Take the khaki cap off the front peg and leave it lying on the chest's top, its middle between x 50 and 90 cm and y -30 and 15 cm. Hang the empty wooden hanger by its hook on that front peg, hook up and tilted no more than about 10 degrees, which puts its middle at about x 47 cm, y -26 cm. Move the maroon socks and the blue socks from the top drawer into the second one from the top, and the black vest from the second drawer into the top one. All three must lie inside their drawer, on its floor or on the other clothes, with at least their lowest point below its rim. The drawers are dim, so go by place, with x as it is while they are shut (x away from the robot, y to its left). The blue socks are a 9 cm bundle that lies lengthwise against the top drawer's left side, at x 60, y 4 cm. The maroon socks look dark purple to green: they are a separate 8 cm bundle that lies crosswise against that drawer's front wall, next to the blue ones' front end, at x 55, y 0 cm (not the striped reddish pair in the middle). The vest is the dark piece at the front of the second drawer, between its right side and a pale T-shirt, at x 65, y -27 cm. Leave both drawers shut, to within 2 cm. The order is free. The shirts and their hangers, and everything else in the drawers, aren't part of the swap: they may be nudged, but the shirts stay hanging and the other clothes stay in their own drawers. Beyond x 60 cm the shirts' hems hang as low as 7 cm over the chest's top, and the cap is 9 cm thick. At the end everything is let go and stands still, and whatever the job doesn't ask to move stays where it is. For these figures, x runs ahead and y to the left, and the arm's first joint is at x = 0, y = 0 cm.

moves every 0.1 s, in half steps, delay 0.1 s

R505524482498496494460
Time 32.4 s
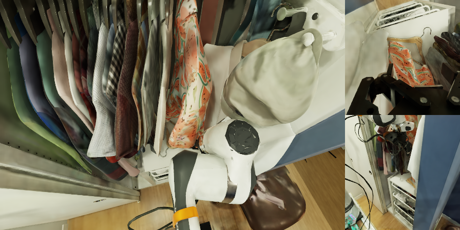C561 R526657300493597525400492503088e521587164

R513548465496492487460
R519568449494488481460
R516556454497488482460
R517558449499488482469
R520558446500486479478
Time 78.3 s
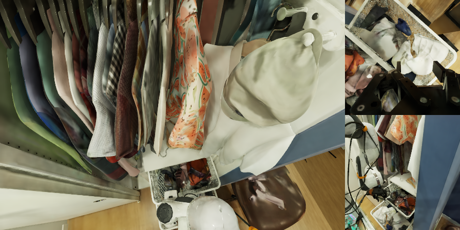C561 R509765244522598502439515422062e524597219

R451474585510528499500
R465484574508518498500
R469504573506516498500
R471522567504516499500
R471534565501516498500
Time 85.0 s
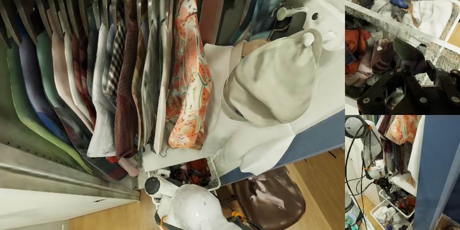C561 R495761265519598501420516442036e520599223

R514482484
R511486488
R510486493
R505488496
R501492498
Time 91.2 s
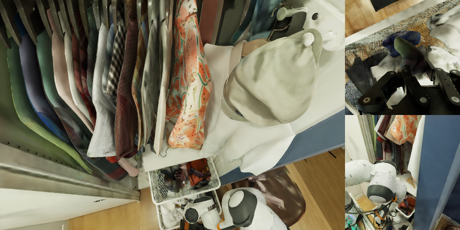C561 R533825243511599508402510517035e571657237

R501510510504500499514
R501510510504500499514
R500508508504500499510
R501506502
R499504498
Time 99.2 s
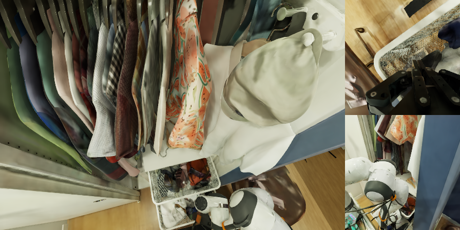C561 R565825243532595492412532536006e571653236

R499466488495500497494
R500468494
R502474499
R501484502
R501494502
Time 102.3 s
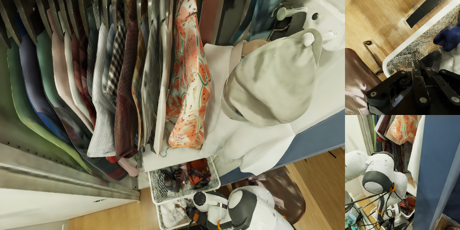C561 R560813238530593478419537546006e566642236

R462328446473532479494
R476364453480520481494
R475362449479522479494
R469360444479526477494
R460346441478534473494
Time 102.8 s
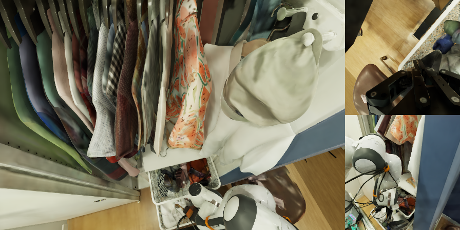C561 R552792233530587462433548557006e556623232

R452338447481536470494
R446332451484536467494e375370434
R442340458490538463494e368378432
R438350466493538462494
R430370482504538462494
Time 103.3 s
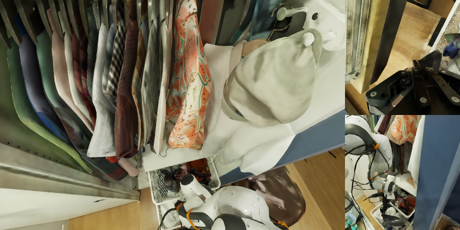C561 R539768229529579446458561567006e542606225

R424386497512540461494
R426410511515538466494
R431426520517534472494
R440440521517530479494
R441450527515530485494
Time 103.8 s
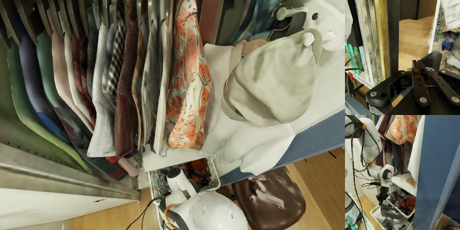C561 R524754234528581448484557580006e528596216

R439454534514530490494
R434458544515530494494
R451466533511522495494
R448470538510522499494
R441474542511522501494
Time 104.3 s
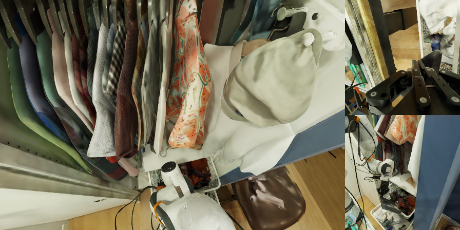C561 R514749242521585452499550587006e522593212

R429476551514526504494
R421482558516526506494
R418488561517526508494
R417494559517526508494
R416506555517524508494
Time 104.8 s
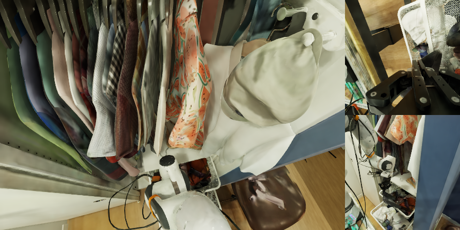C561 R502748254510591460510539591006e521593213

R412520550517524508494
R409532547517524510494e493520541
R412548540517522508494e495530555
R419560536516522506494
R428568531515520502494
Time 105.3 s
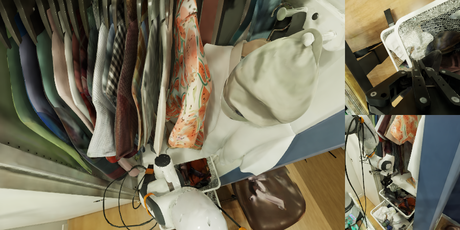C561 R488752265500596473520526595006e521596218

R441576525515518500494
R449580519512516499494
R465562510506512498494
R475556507503510497494
R481552507503508497494
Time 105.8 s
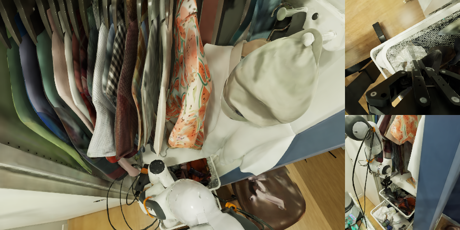C561 R479764268497598482528519594006e520603228

R488538508503506495494
R487538506503504495494
R487536504503504495494
R487538504503504495494e457522525
R490532503e460518520
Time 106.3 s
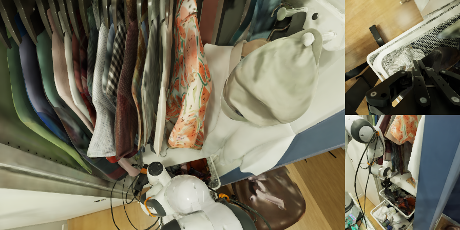C561 R478769270497599484531516594006e517607233

R490530501
R492530500499504498494
R492530500
R492534500
R494536500499504498494e462522519
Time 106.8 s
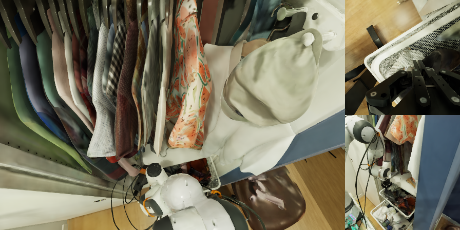C561 R477772270498599486531514594006e513608235

R494532500e461518515
R495526497
R495518497
R497514497498500499520
R499512498498500499520
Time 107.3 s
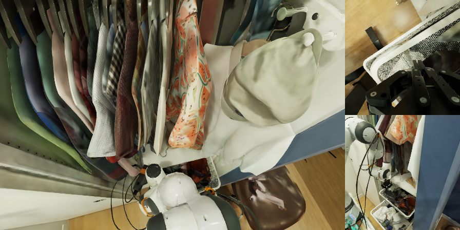C561 R476775270498599486534514593006e510610236

R499512496498498499519
R499510496498498499511
R497506497
hold
hold
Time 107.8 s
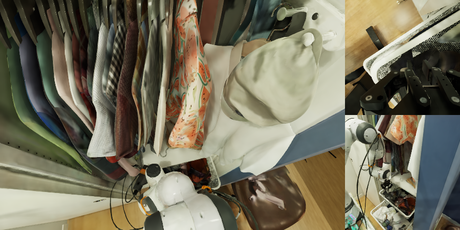C561 R476777270499599485533515593026e509611237

R502496499
R502496499
R504496499
R502496499
R502496499
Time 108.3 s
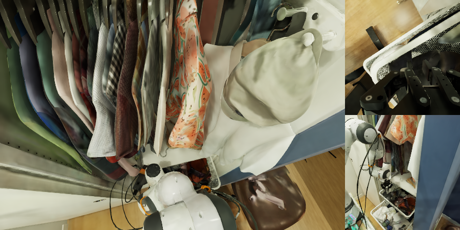C561 R476777270499599485533514593026e509611237

R502496499
R502496499
R502496499
R502496499
R502496499
R502496499
R502496499
R503498497
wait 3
R504476493499496496500
R509452489498492492500
R517422480498484486500
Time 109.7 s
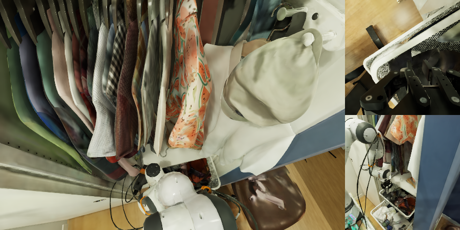C561 R477775270501599484533515593026e509609234

R523400471497478482500
R537394456498468478474
R549398446500458477474e487420383
R558420442500450479476
R562442441501446481486
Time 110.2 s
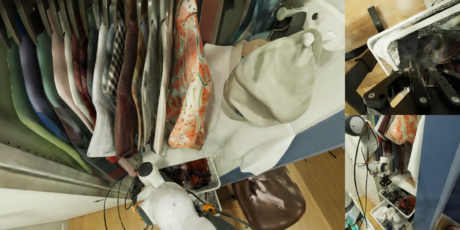C561 R483759264516597483516515598005e508599222

R565468442501444483495
R565486444501442487500
R564502446499442490500
R558512450500442492500
R550522457501440496500
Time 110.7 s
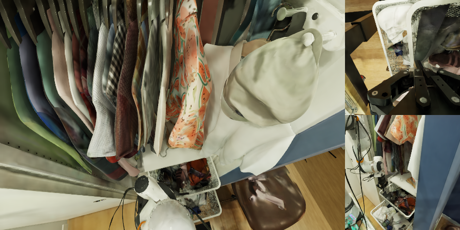C561 R496756254531594489483517597000e508593212

R542530457499440498500
R537538460499442498500
R531544462498444499500
R524554466498446501500
R518564468496446501500
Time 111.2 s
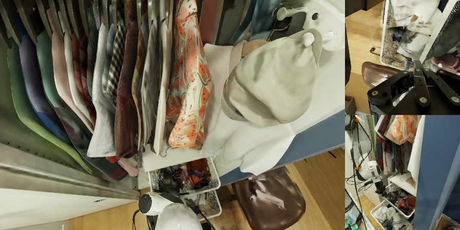C561 R507761248539592501449520584000e509594214

R513574473494446500500
R508580477494448500500
R501588489493448498500
R500594500493448498500
R494578502493464498500
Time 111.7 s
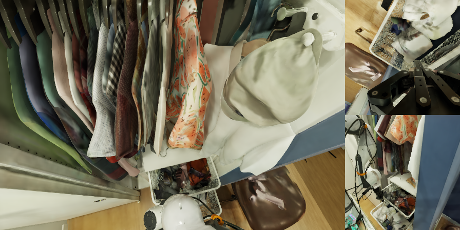C561 R512770245540591513424524560000e508600224

R491558498494480502500
R485540513498486501500
R483526528502486501500
R482518540504484499500
R482518545504482499500
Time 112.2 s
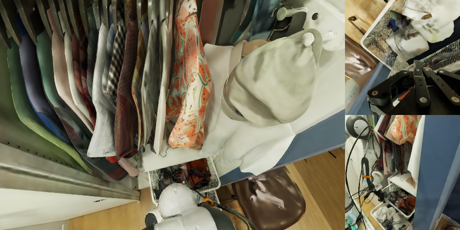C561 R512775249540590518418526551000e506605231

R481518551503480497500
R481520556503476497500e493524525
R476518582505470496500e493526527
R473518603509468495500
R474518597507472496500
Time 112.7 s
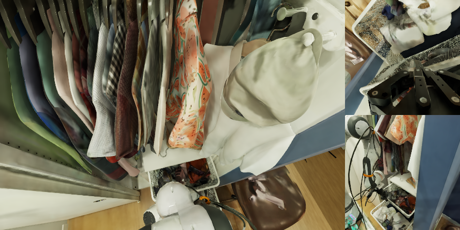C561 R510775258541588525414528542000e505606232

R473518603509470495500
R472518606510468493500
R474518591509472495500
R472518598511470495500
R469518602510468493500
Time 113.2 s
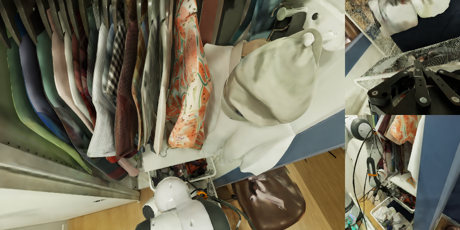C561 R508775273540584536410530531000e504609234

R470518590509472493500
R469520588509474495500
R471520581509474495500
R473522572507476496500
R474524562505478496500
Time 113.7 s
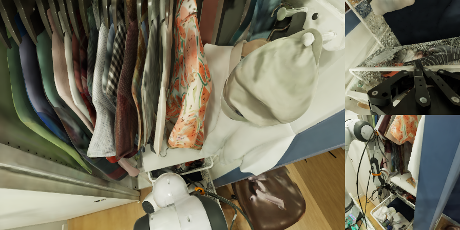C561 R506774287539579547408532521000e503611236

R478526552503482497500
R479528541501484498500
R482530530500486500500
R482530526500486500500
R482530524500488500500
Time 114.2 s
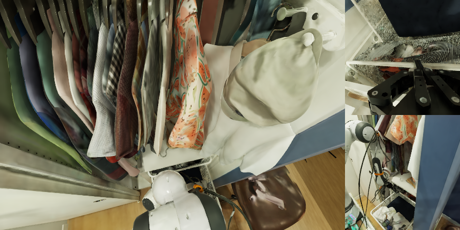C561 R505773294537577552407533517000e503613237

R482530526500488500500
R483530528500488500500
R482530526500488500500
R485530519500490500500
R485530515498490501500
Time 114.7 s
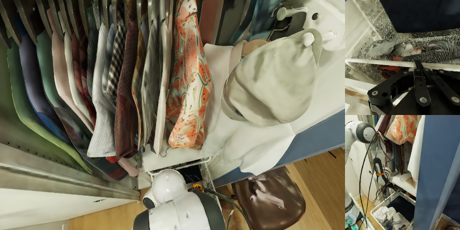C561 R504773297536576554407534515000e503613238

R486530510498492501500
R488530508498492501500
R487530506498492501500
R487530506498494501500
R488530503
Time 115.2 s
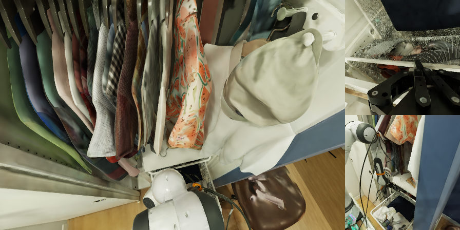C561 R504773298536575555407534513000e502614238

R489530499
R489530497496496501500
R490530495494496502500
R490530495494496502500
R490530495494496502500
R490530495494496502500
R494516485494496502500
R495504476494496502500
R498508465494496502500
R501514452494496502500
R500524450495498504500
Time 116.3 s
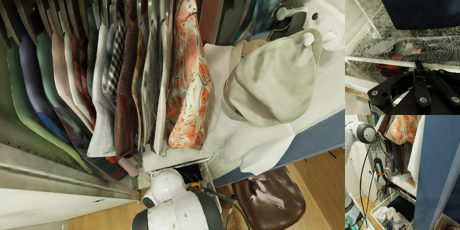C561 R504774298536575556407535512000e502614239

R501532454
R498528465
R498524471
R494518485
R491512496
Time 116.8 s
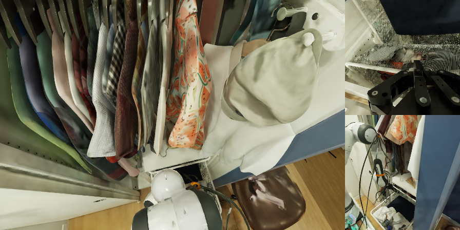C561 R505777294536576555407535512000e502615239

R487510504
R486510508
R487512506
R487516504
R488516503
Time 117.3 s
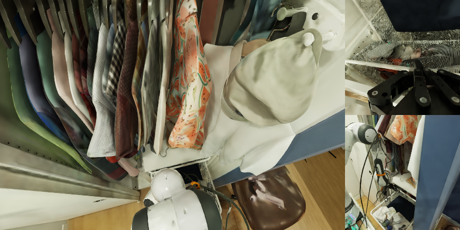C561 R504776297535575556407535512000e502615240

R486516508
R488514508
R487514506
R487514504
R488514501
